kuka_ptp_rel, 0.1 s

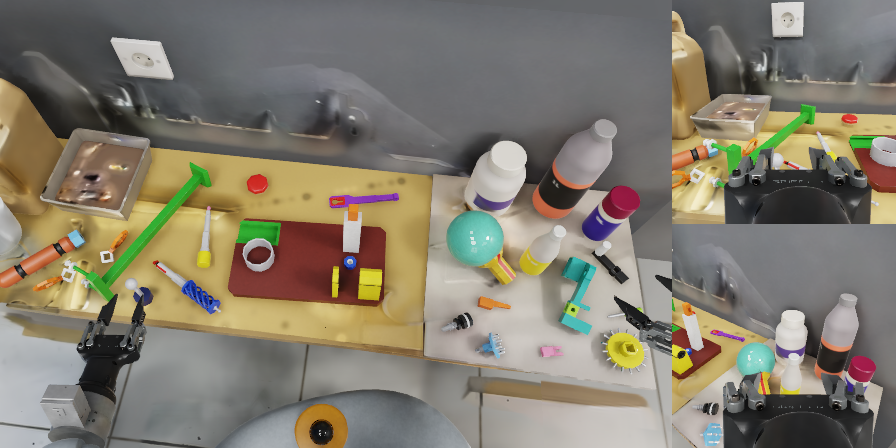R joints -144 63 102 121 52 -13 -43, 246 -494 265, 85 17 -50, 22 -97 5, 72. L joints 95 -73 -46 -119 -15 19 20, 458 274 130, 92 -22 -33, -24 -97 -2, 43. Camera 84 -4 991, 45 -10 -89, -23 -97 0

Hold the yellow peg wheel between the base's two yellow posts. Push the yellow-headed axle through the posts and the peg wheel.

R: PTP_REL {A1 1.08, A2 1.55, A3 -2.57, A4 -1.17, A5 -1.42, A6 2.49, A7 0.64}
R: GRIP(42.0)
L: PTP_REL {A1 -1.57, A2 0.94, A3 2.45, A4 -0.82, A5 -0.35, A6 4.48, A7 -2.97}
L: GRIP(41.4)
